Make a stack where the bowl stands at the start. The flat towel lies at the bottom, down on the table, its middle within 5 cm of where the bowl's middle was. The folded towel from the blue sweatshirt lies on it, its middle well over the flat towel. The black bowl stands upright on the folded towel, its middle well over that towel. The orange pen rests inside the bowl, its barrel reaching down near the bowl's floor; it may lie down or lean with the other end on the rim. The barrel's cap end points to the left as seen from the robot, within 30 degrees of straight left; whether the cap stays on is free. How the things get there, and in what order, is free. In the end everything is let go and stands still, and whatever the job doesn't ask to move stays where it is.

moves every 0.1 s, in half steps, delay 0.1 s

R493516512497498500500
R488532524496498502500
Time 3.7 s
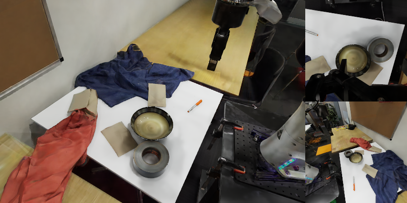C544 R549573369502600496462497407088e661490335

R478554539492496504494
R472572552488494505494
R471576554488494505495
R468578554488494505495
R466578553488494505495
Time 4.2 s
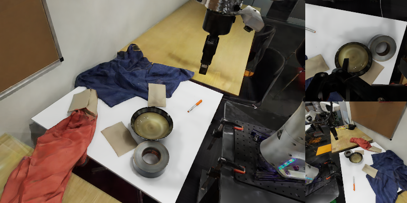C544 R546582376500600492464493407081e655488339

R464578553486492507500
R472558539489494504500
R473558542489494504500
R467558546489494507500
R462564555488494508500
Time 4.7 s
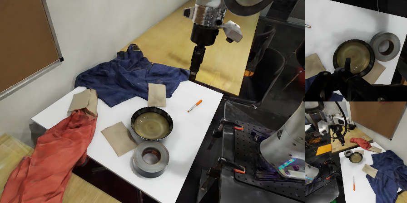C544 R542595384498599485467485407077e644485344

R467550546491494505500
R465554549491494505491
R461558550491494505491
R458566556488492505493
R466552547492494504500
